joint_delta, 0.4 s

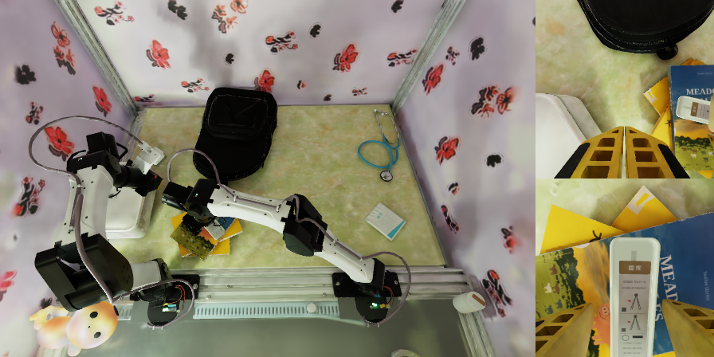R joints 71 141 133 -68 7 24, 194 195 66, 19 18 -97, 72 -69 1, 61. L joints 18 76 63 -59 24 50, 285 332 158, 40 -30 -87, -57 -82 1, 0. Camera -116 0 846, 51 -1 -86, -1 -100 0

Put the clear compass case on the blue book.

R499506581430500500505
